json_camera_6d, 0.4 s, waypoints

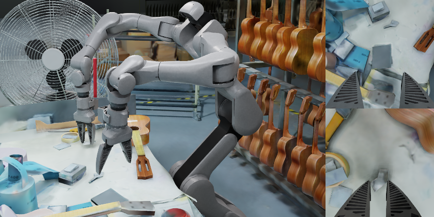R -380 164 1942, 1 94 35, 90 14 -40, 44. L -175 204 1382, -11 88 46, 76 -22 61, 118. Base. Camera 853, 0 -94 -34
{"right": {"position": [-0.380, 0.164, 1.942], "rotation": [0.427, -0.315, 0.848, 0.904, 0.142, -0.403], "gripper": 0.044}, "left": {"position": [-0.175, 0.204, 1.382], "rotation": [-0.640, -0.419, 0.644, 0.760, -0.224, 0.610], "gripper": 0.118}, "base": [0.000, 0.000, 0.000]}

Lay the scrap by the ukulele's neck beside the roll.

{"right": {"position": [-0.392, 0.160, 1.953], "rotation": [0.378, -0.326, 0.867, 0.926, 0.127, -0.356], "gripper": 0.043}, "left": {"position": [-0.175, 0.204, 1.382], "rotation": [-0.641, -0.418, 0.643, 0.760, -0.225, 0.610], "gripper": 0.118}, "base": [0.000, 0.000, 0.000]}
